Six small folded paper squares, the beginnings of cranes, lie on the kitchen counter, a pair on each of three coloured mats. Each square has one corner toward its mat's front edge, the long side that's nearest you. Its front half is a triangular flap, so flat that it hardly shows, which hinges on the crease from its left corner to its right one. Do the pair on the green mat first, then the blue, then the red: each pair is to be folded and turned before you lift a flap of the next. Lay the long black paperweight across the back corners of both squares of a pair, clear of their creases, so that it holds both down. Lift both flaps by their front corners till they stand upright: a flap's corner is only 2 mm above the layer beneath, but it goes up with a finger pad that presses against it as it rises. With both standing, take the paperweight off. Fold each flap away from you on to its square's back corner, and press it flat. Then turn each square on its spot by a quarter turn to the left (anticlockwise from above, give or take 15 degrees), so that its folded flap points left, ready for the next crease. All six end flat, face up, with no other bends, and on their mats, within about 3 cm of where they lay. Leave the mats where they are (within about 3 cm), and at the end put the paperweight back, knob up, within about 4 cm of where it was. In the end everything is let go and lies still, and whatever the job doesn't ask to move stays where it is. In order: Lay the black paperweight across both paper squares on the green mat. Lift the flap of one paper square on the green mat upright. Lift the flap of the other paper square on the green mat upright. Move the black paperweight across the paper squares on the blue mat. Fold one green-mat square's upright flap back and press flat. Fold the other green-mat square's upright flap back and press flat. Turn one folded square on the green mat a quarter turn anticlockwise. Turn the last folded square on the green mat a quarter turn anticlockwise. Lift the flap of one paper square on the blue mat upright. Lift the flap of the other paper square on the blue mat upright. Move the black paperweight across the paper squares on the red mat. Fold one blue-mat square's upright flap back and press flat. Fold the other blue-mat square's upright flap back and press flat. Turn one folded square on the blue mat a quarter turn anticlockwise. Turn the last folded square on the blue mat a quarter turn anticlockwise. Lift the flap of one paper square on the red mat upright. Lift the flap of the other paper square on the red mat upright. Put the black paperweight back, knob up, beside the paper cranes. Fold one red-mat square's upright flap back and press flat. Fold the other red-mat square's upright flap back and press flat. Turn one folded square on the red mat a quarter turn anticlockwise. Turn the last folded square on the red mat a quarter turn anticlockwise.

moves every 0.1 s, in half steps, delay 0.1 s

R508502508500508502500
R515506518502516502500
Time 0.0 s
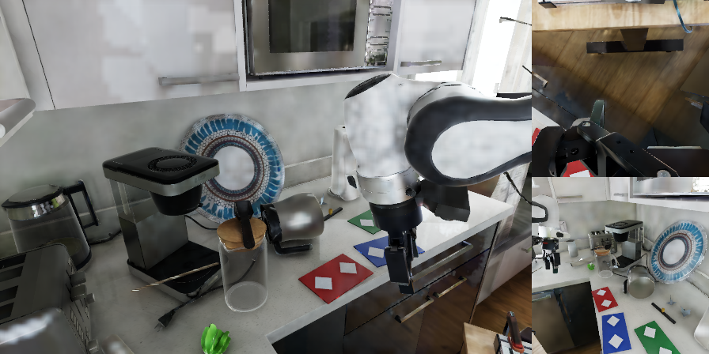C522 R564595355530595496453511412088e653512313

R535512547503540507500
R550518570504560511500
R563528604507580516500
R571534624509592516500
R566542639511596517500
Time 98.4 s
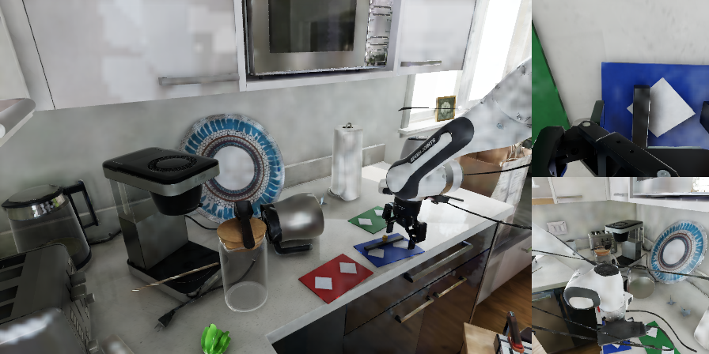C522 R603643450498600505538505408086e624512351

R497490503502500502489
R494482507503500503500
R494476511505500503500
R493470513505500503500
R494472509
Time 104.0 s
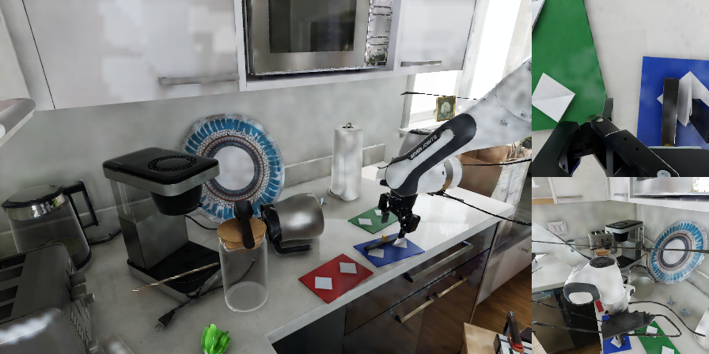C522 R600637458496598517539518410074e625511348

R504494446498500500512
R487494448496502501500
R441496442490502500500
R404500434482504496500
R389518429479504495500
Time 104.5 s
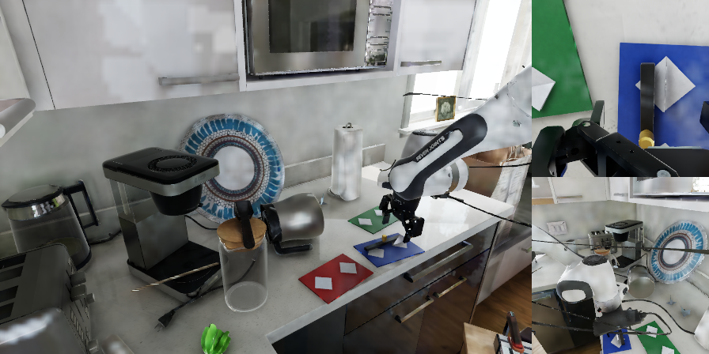C522 R597636450496599515538516409088e625510344

R388534432477502495500
R423538457482502496500
R455540480486502497500
R479536502490502498500
R489530512492502498500
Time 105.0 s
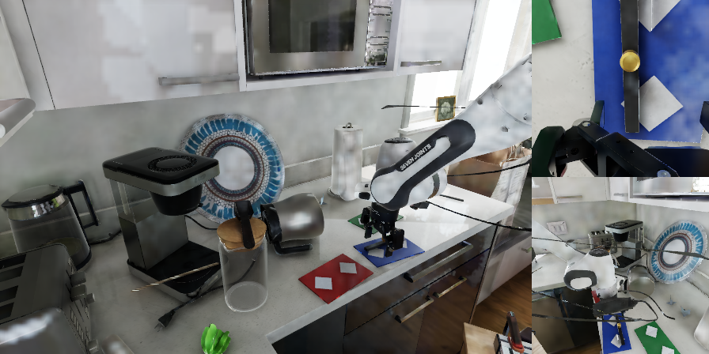C522 R582641439498600507538507408088e622510344

R490520516
R490514516
R491508514
R491506512
R491506512
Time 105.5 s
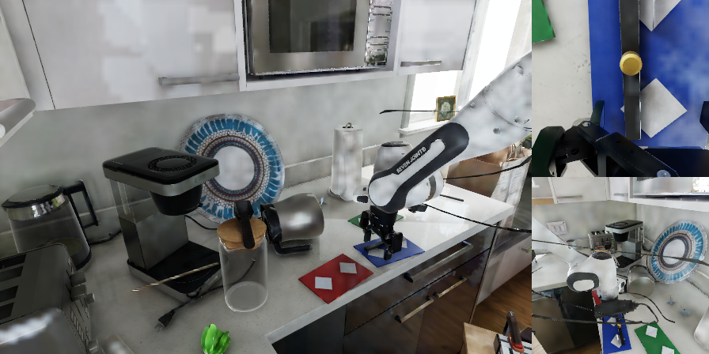C522 R581643439498600505537505407088e621511347

R491506512
R494506511
R494506507
R498504502
hold
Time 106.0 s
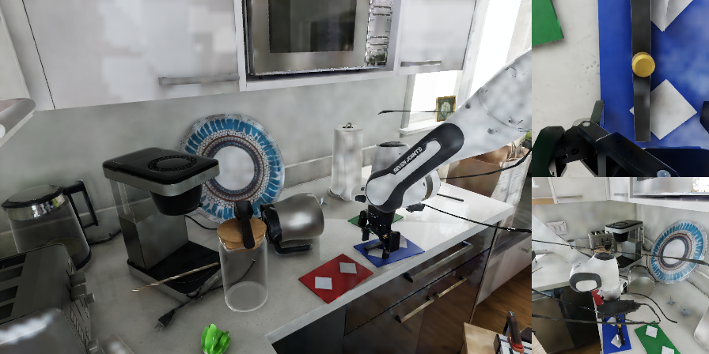C522 R581644441498600505537505407088e620512349

R499498496
R499496496
R499496496
R501496496
R501496496
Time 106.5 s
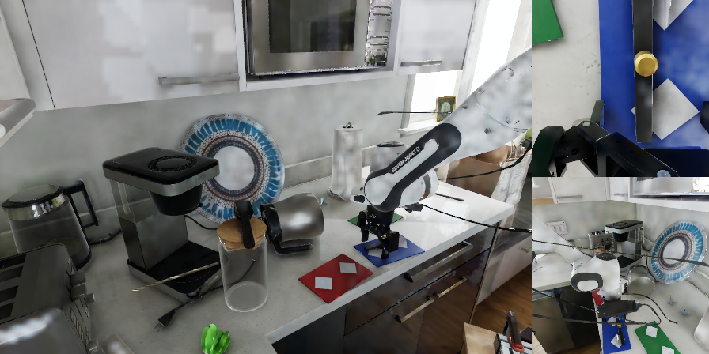C522 R580645441499600504537504407088e620512349

R501496496
R501496496
R501496496
R501496496
R501496496
R503498497
hold
R503502497
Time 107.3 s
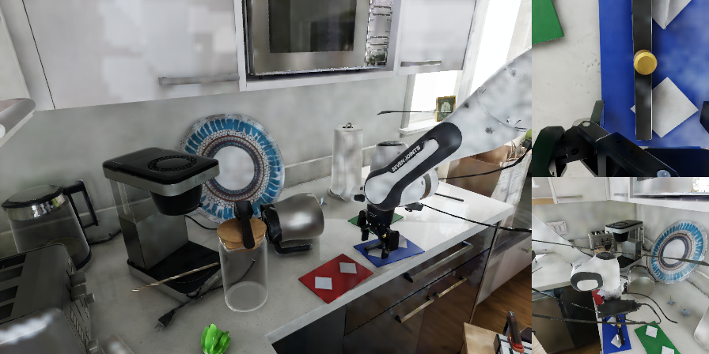C522 R580644441498600504537504407088e620512349

R503502497
R503502497
hold
hold
hold
hold
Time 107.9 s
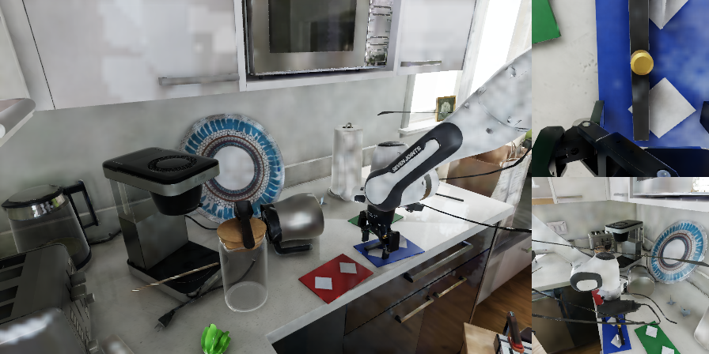C522 R580644440499600503537504407088e620512349

hold
R500500502502500500488
R500500502500500500488
R499494504502500500492
R496488507
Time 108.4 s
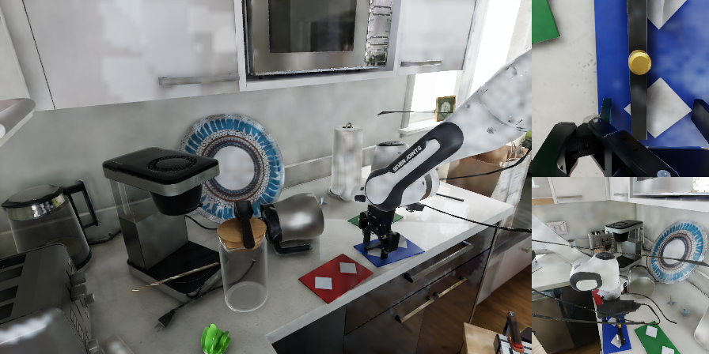C522 R580644440499600503537504407076e620511348

R496484509504500501500
R496480509506500501500
R496484507
R497490505
R499496504
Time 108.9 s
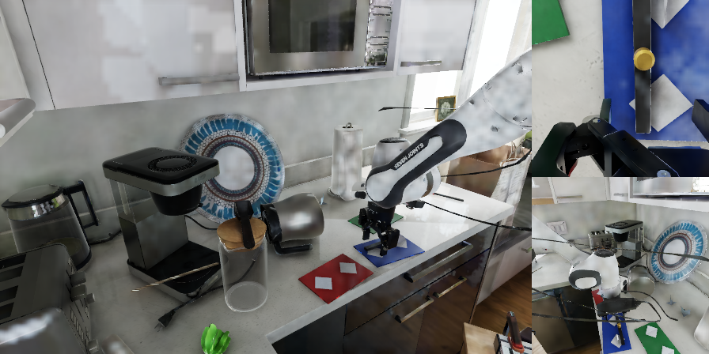C522 R580641441498600506537506407076e621511347

hold
hold
hold
R502510498498500500512
R503518495497500497512
R502522498497500497508
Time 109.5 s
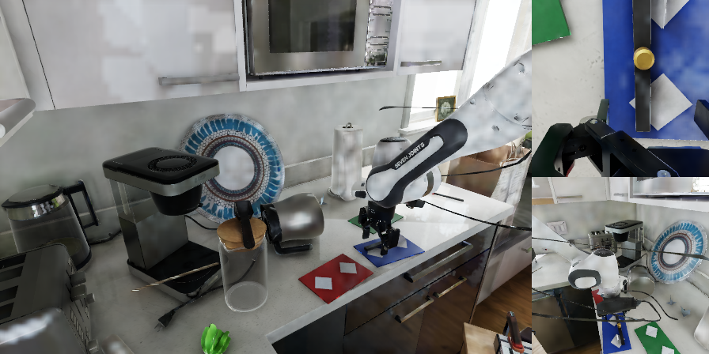C522 R580641441498600506537506407084e621511347

R499524504
R498522508
R498518510
R496514509
R495510511
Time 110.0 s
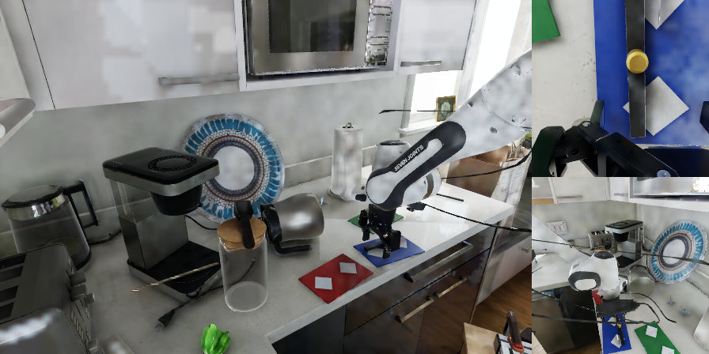C522 R581643440498600504537504407088e621511347

R495508511
R497506512
R498504510
R498502510
R498500508
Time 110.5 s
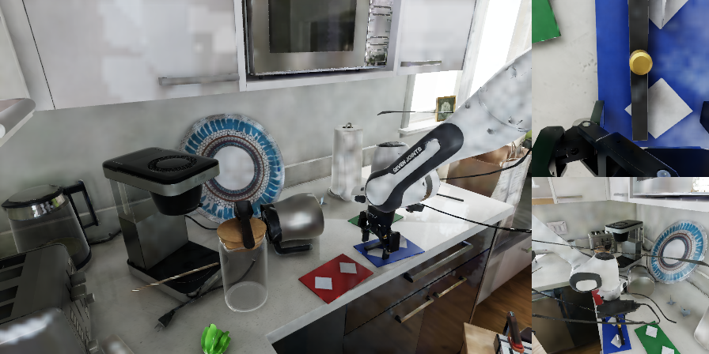C522 R580644440499600504537504407088e620512349

R499500504
hold
hold
hold
hold
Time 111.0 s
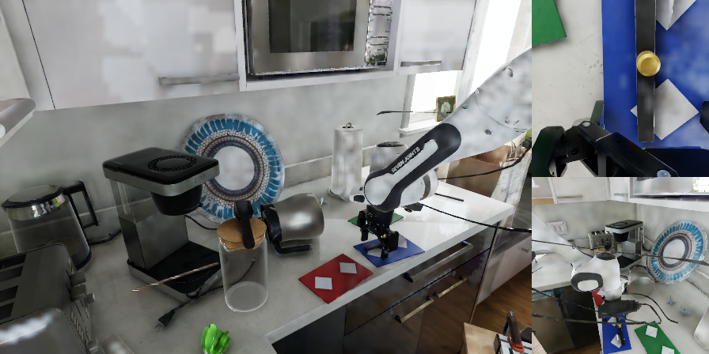C522 R580644441499600504537505407088e620512349

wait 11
R500498498500498500493
R500498498500498500493
R500492500500500502495
R499490506502500502500
R496482507503500503500
R494476511505498503500
R494476509
